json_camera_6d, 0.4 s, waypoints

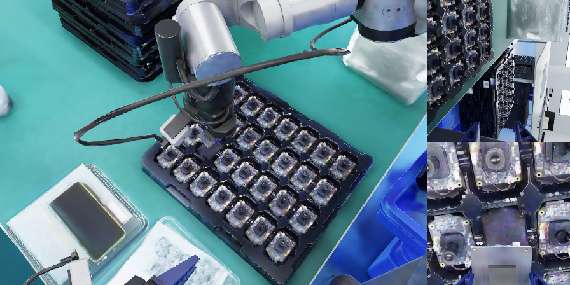R -7 -17 741, -3 51 86, -67 -65 36, 39. L -33 176 502, 62 -46 64, 20 -69 -70, 27. Camera 701, 0 -51 -86
{"right": {"position": [-0.007, -0.017, 0.741], "rotation": [-0.742, 0.565, -0.362, -0.670, -0.648, 0.362], "gripper": 0.039}, "left": {"position": [-0.033, 0.176, 0.502], "rotation": [-0.761, -0.557, 0.331, 0.201, -0.689, -0.696], "gripper": 0.027}}

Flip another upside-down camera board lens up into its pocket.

{"right": {"position": [0.020, 0.000, 0.712], "rotation": [-0.997, -0.013, -0.072, -0.029, -0.829, 0.558], "gripper": 0.000}, "left": {"position": [-0.035, 0.176, 0.502], "rotation": [-0.764, -0.556, 0.328, 0.201, -0.688, -0.698], "gripper": 0.028}}
